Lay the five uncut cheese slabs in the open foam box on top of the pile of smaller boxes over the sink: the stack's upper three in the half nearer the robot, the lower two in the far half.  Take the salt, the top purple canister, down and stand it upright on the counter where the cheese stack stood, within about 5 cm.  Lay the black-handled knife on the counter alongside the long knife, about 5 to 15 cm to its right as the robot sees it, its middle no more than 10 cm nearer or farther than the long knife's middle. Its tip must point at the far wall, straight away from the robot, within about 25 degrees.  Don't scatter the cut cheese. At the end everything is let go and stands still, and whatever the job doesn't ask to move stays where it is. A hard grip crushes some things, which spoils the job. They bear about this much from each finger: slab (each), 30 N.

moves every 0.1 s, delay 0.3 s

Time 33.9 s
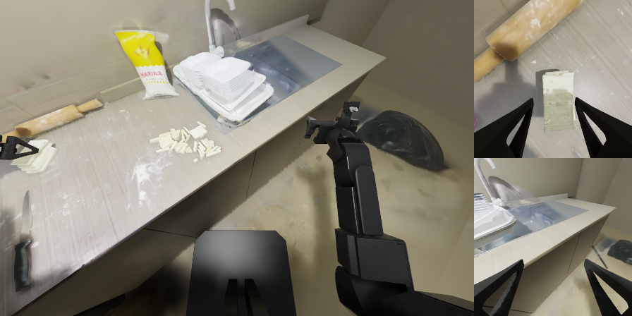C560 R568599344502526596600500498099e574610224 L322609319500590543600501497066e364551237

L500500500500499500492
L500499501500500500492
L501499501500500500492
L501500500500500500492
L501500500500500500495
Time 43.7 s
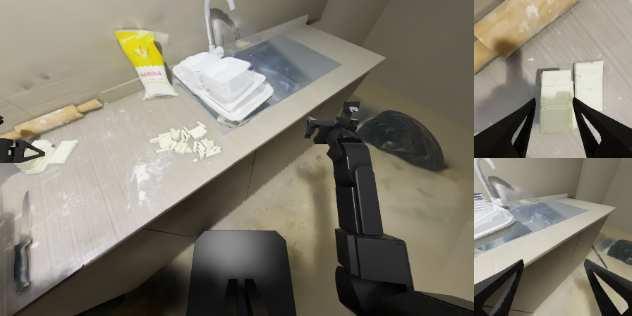C560 R568599344502526596600500498099e574610224 L323614319498590543600502500059e363550237

L500499500500500500492
L501500500500500500492
L500499500500500500495
L500499500500501500495
L500499500500501500506
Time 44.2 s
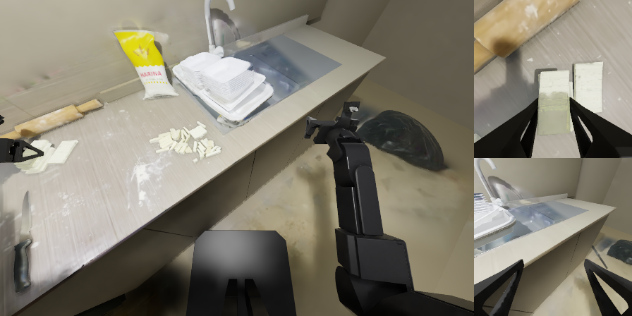C560 R568599344502526596600500498099e574610224 L323614320499590543600501500048e364550237

hold
hold
hold
L501487498
L503474495
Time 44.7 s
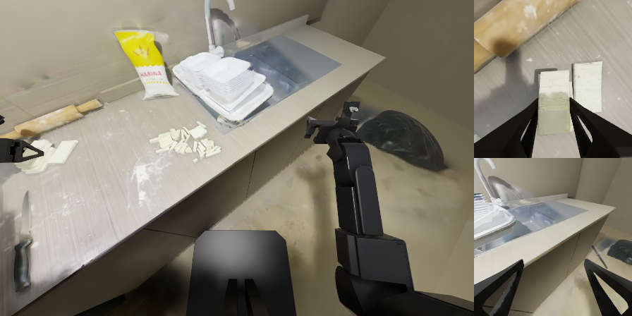C560 R568599344502526596600500498099e574610224 L323614320499590543600501500048e363550237

L513461498
L516449504502502503500
L539453517504508503500
L557464525504510502500
L571474527503512502500
L576476530504512500500
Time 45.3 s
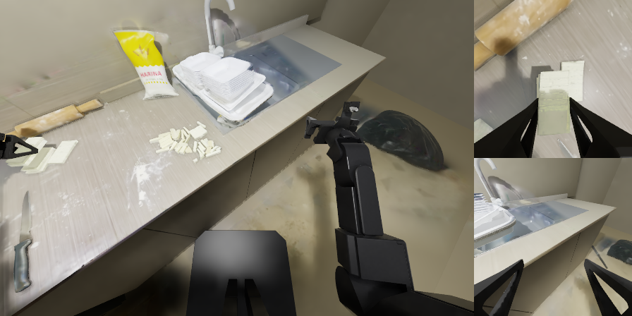C560 R568599344502526596600500498099e574610224 L330604318500592540600499501048e362548231

L580480530503512499500
L579480531503511499500
L578478530504511500500
L577479528503511500500e507507529
L577479527503511500500e508503535
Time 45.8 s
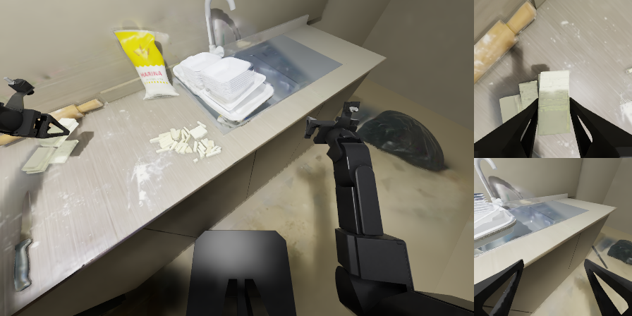C560 R568599344502526596600500498099e574610224 L362595329505592540599500487048e364552232

L575479525502511501500
L576480528503511500500
L578483529502511498500e520506549
L572482531502510498500e520497551
L566482531502510500500
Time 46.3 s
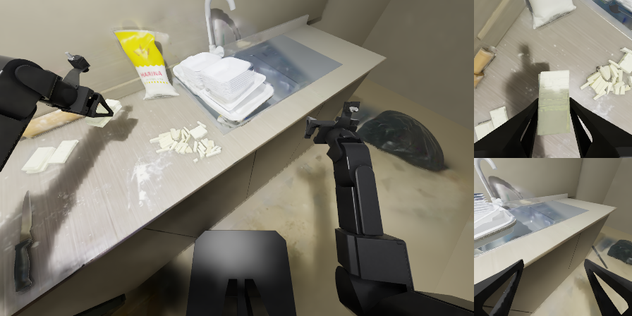C560 R568599344502526596600500498099e574610224 L397588342509591539596502473048e370558249

L564485533500511496500
L562491533498512493500
L552491536497510493500e527481546
L549491537497510494500e526473546
L544491540498510497500
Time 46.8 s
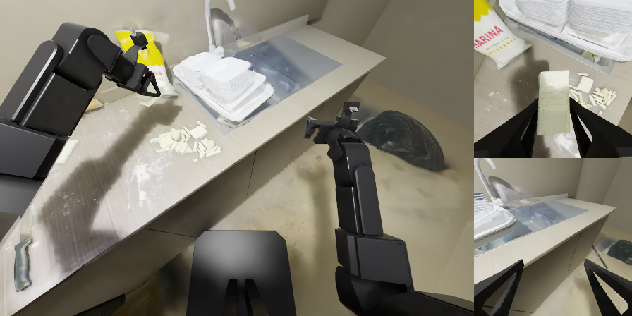C560 R568599344502526596600500498099e574610224 L432582357520591538589499455048e383561273

L550493540496510493500
L549496539495510493500
L544494538496508494500e542467539
L529495531497504495500e532466529
L515497524498503500500
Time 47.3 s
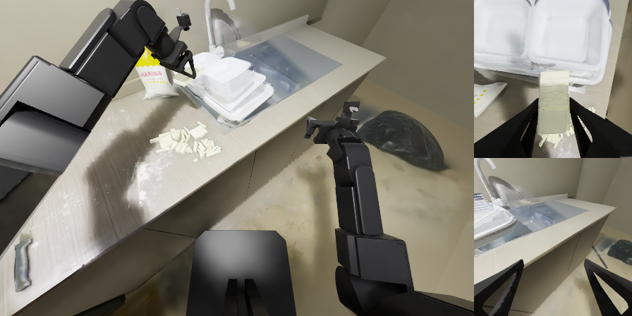C560 R568599344502526596600500498099e574610224 L460578374536589527576488436048e400552295

L506500512
L502500505
L499498501
L499497501
L499497501
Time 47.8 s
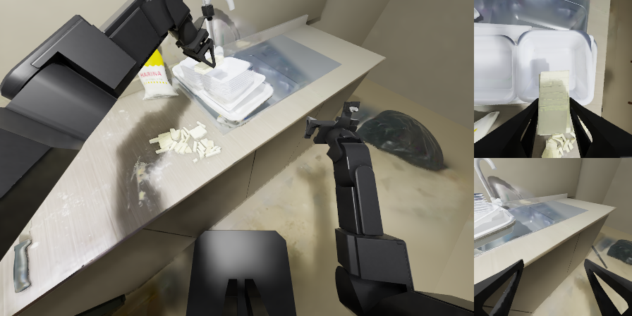C560 R568599344502526596600500498099e574610224 L472577385542588520569482430048e415542307

L499497501
L499497501
L499497501
L499497501
L499497500
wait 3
B503498499
B506494498
B509490497
B511486497
B512485496
B513484496
B513484496
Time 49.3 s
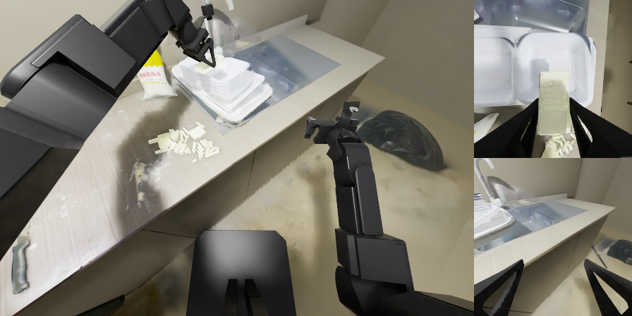C560 R568599344502526596600500498099e574610224 L473577385543588520569482430048e415542307

B513484496
B512484496
B509488497
B506492498
B503495499
